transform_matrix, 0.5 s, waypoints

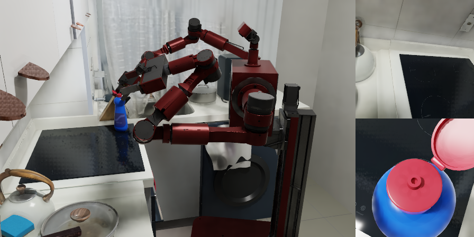R 696 -226 206, 51 50 -71, 71 -71 1, 92. L 455 391 441, 94 -2 -34, 10 -94 33, 92. Camera 117 1487 723, 14 -93 -34, -99 -14 0
right matrix: 0.492 0.708 0.506 0.696 0.505 -0.706 0.496 -0.226 0.709 0.011 -0.705 0.206; gripper: 0.092
left matrix: 0.323 0.098 0.941 0.455 0.340 -0.940 -0.019 0.391 0.883 0.326 -0.337 0.441; gripper: 0.092

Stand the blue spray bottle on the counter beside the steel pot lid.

right matrix: 0.497 0.710 0.498 0.693 0.508 -0.704 0.497 -0.224 0.704 0.006 -0.711 0.174; gripper: 0.086
left matrix: 0.324 0.098 0.941 0.455 0.340 -0.940 -0.019 0.391 0.883 0.326 -0.338 0.441
